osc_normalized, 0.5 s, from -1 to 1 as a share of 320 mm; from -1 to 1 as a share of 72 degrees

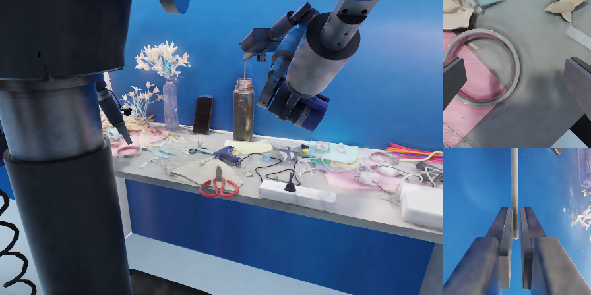R 749 -85 340, 56 68 -47, -77 64 1, 5. L 413 246 80, 24 -25 -94, -73 -68 -1, 70. Camera -386 -418 426, 87 33 -36, 36 -93 0

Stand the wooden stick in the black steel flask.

[0.005, 0.022, -0.206, -0.049, 0.042, 0.004, 1.00, 0.000, 0.000, 0.000, 0.000, 0.000, 0.000, -0.56]
